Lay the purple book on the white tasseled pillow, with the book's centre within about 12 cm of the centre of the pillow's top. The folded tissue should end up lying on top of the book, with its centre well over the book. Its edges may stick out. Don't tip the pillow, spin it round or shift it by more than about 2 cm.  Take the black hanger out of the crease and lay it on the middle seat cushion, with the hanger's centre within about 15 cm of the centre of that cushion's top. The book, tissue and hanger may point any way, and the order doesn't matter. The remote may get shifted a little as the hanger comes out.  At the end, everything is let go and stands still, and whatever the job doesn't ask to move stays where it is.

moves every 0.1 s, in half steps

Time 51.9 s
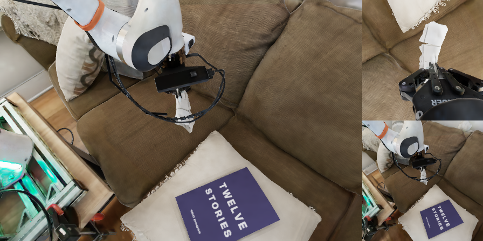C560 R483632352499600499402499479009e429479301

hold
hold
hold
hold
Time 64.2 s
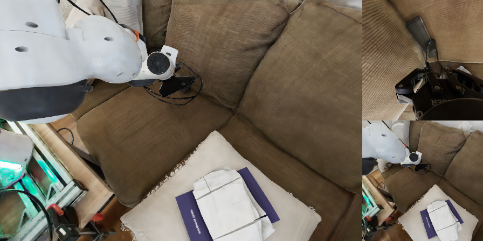C560 R466665414492578563406516469028e443535304

R512580535
R513586542
R511580546500502500500
R510572547
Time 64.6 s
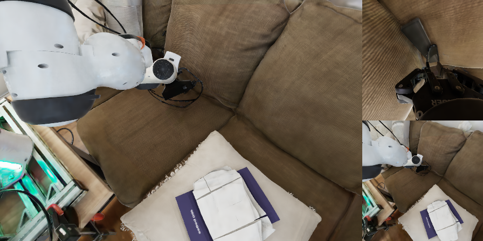C560 R466674418491577563406514469028e440544308

R505556549
R500546549
R491530549
R485518548e478516554
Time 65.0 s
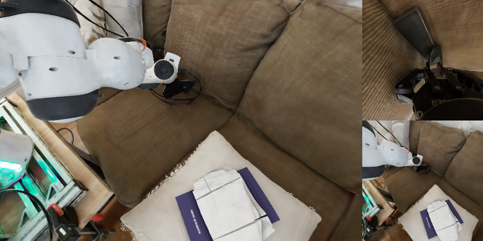C560 R464679424490577563406514469028e437550314

R483510543e482506549
R488504538
R496502525498502495500
R504504513498502495500
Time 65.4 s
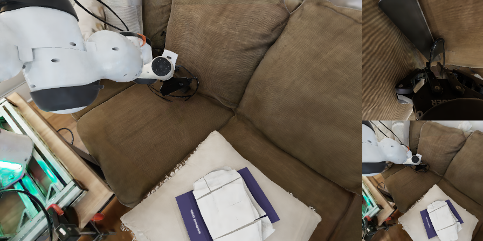C560 R461680429489577563406513469028e436550318

R509506504498502495500
R511506501498502495500
R510506503498502495500
R510506503498502495500
R508506502498502495500
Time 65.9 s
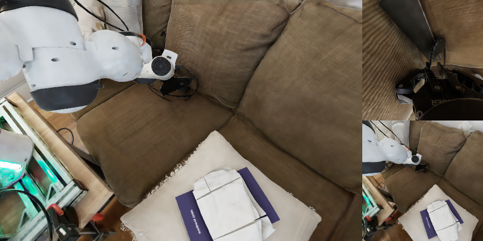C560 R461680429490577563406514469028e436550319

R508506502498502495500
R506506501
R504504500
R504502502
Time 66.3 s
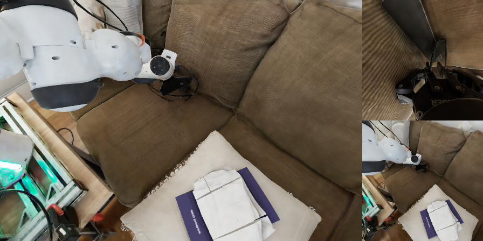C560 R462680429492577563406516469028e435550320

R502502501
hold
hold
R503500499499502502472
R503498499499502502472
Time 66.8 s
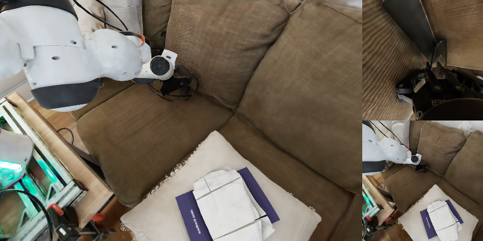C560 R462680429492577563406516469021e435550320

R501498498500500500474
R496498498499500502484
R494498499499500502489
R494498499499500502489
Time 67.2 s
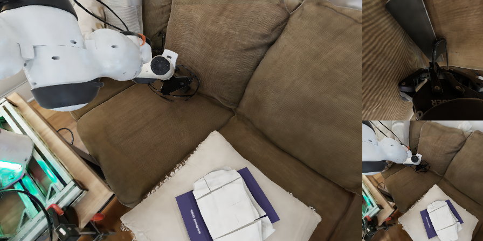C560 R463680429493577563406516470011e435550320

R496486491499500502489
R499474484499502502490
R504456469499504502490
R510440453500506500490
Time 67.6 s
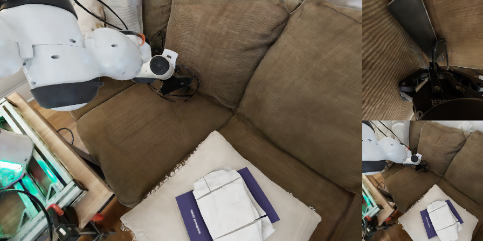C560 R464679429495577563406517472011e436549319

R522432428
R528430409499504502490
R537434389500504500490
R544442377499504497490
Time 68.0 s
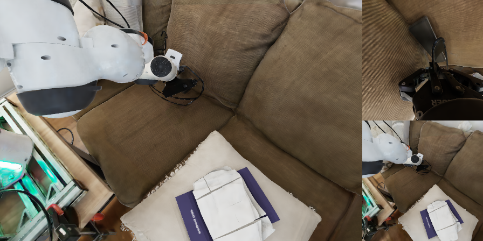C560 R472672418499577563404518477010e440543310

R545448370
R544450372500500496490
R543452374500498496490
R541452377501498494491
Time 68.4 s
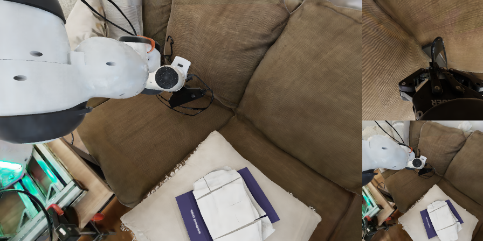C560 R483668400504578563404520481010e443537296

R544452377500500496491
R543452378500498496491e502444403
R536454388500496496491
R528456400502496496491
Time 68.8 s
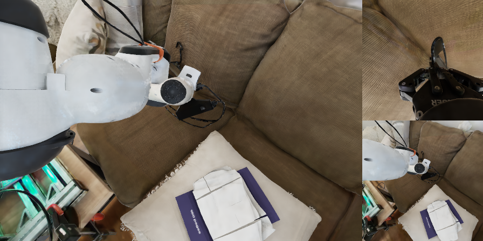C560 R494664382510578562404524485010e444533284

R512460428
R498466450502494501491
R486472475502492501491
R479476492502492501491
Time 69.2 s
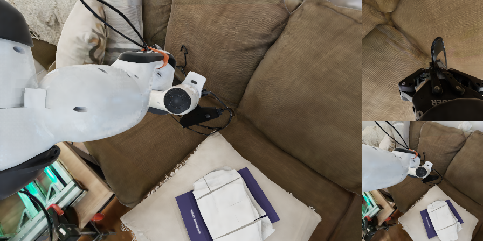C560 R498662374511578562404525486010e443531278

R476478499502492501491
R478480500504492502491
R479480498502492501491
R481478497502492501491e499476488
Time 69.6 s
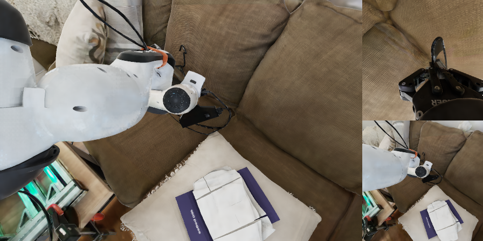C560 R497661375511578562404525485010e443530278

R483480498501494503491
R488484496
R493490496
R496496496
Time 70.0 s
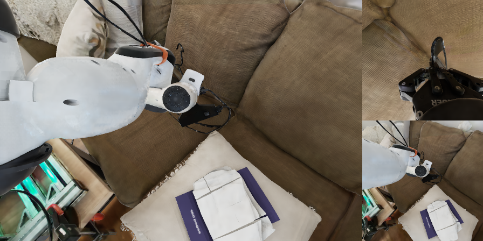C560 R495659374508578562405524482010e443527277

R498502499
R499504502
R503504504
R503504504
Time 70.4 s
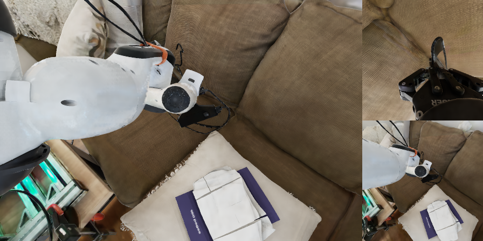C560 R494659374508578562404524482010e443527276

R503504504
R503504504
R503504504
R503504504
R504504502
R504500496498498504491
R504496488498496508491
R504490469491490518491
R504482448484486528491
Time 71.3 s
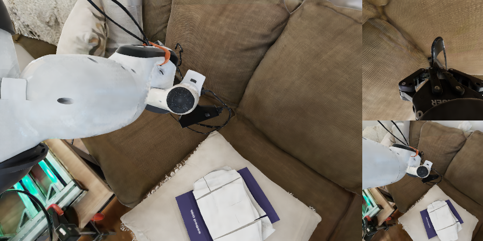C560 R493659373502578563404519479010e443525277

R498478432471480539491
R493472425462478546491
R479478434452476547491
R470486443446474545491
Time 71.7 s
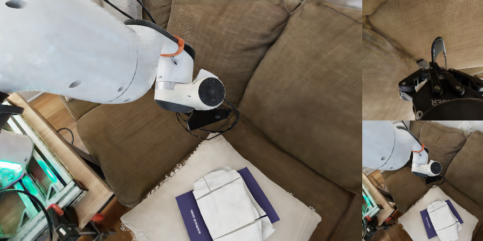C560 R490656364475583550406492465010e443514286

R458504454442474540491
R451520460440472539491
R446532460439472537491
R447538458437472536491
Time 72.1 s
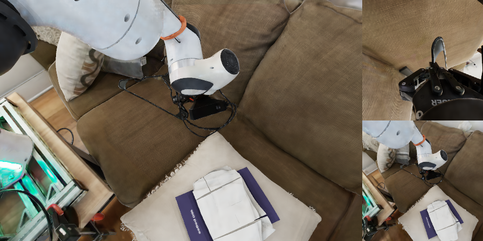C560 R479656360450584522418462456010e442513303

R454546462442474531491
R462552463446476527491
R468568471455482522491
R470580474462486517491
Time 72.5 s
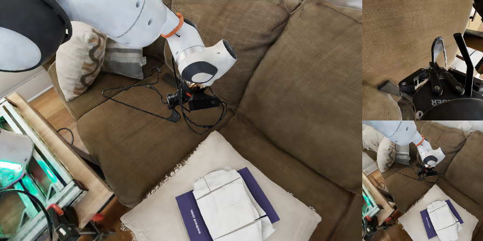C560 R469660359435576496433441456010e441523315

R477592479470492510491
R481598484478496504491
R493588483482498500491
R502574483485500499491
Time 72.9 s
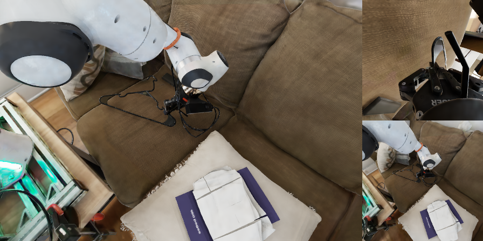C560 R463672359431572489438434458009e438536320

R513556482487500496491
R519546480487502496491
R521532479487500494491
R520522479489500495491
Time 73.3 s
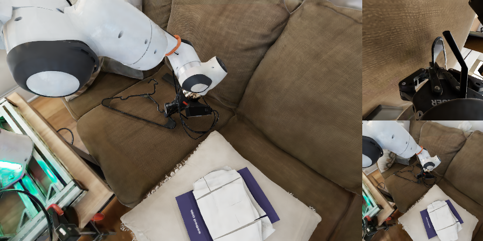C560 R462677359431572489437434458009e437543321

R519516480488500496491
R517512479488500496491e490520511
R514512480488500496491e492516512
R513512482489500495491
